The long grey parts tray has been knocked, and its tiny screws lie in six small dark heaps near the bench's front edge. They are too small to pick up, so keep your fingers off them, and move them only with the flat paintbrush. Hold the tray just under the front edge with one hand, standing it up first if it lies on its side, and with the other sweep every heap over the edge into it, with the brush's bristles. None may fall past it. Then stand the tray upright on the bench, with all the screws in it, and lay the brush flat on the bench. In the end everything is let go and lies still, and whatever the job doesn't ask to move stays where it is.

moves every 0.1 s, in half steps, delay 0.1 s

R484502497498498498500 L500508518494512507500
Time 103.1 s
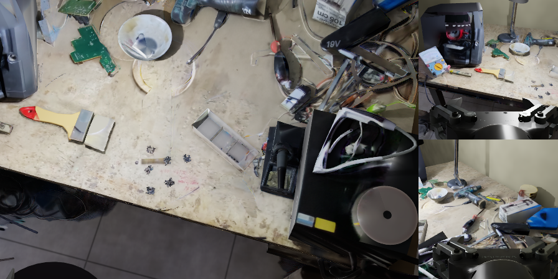C569 R597706357453557568581498558103e631672216 L416709281502559581600499498104e461676146

R469504493 L502516537491524512500
R445506488495496495500 L503520552488530516500
R434508485493494494500e517478506 L501526551486530515500e359492528
R421504485495492493500e525472509 L501524553488530516500e357482536
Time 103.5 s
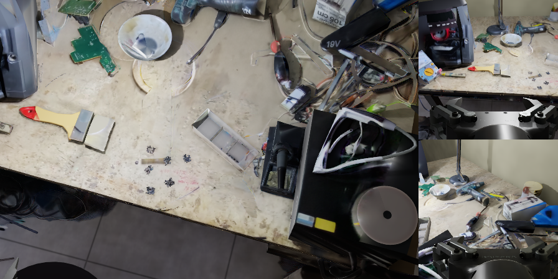C569 R589707356454560565580497559103e631671216 L416712290511565575597509478104e442677150

R425510479493492492500 L500526549488530516500
R421510479493492494500 L500526549486530515500
R422504483495494493500 L499526551486530517500
R422504483495494493500e537458537 L499524553488530518500
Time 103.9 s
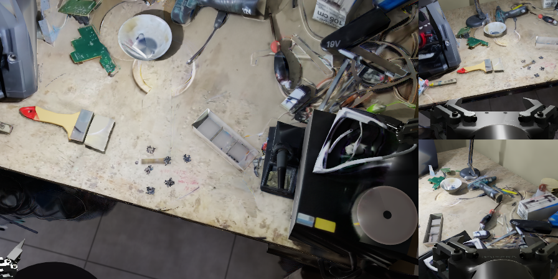C569 R575710352455566560578496562103e636666221 L417717301518573566588517457104e416672162

R420504482495492493500e558422554 L499524551486530515500
R425510479494490490500 L497524553486532517500e394450591
R423512477492492492500 L495524552488530518500e405448596
R423508479493492494500e535432585 L495524552488530518500
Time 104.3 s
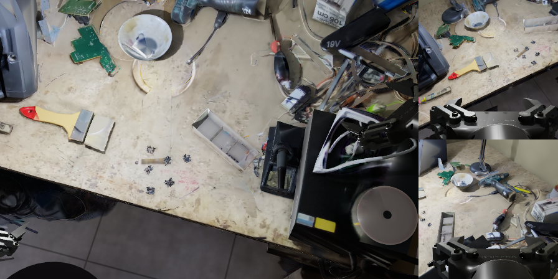C569 R558711349456571555575495566103e643654234 L418722312522582552572522434104e395665182

R425508479493492492500 L497526553486530517500
R427512480493492492500 L492520556488530518500
R424508481495492493500e503460597 L494520556488530516500
R428514484495494493500e495468597 L494520556488530516500
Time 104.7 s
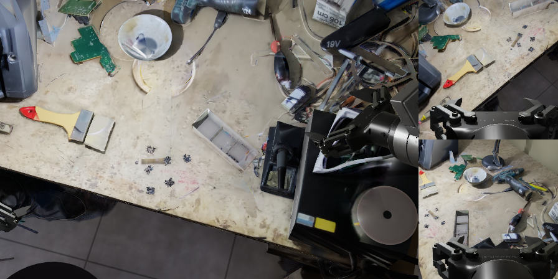C569 R543714345458576550572495569103e645647251 L418727322522589539552523418104e388662203

R430518485495494493500 L498520557488530516500
R433528487495492493492 L497522559488530516500
R435532488495492495492e471510578 L497524559488530516500
R446544492495496495478 L497528559488528518500
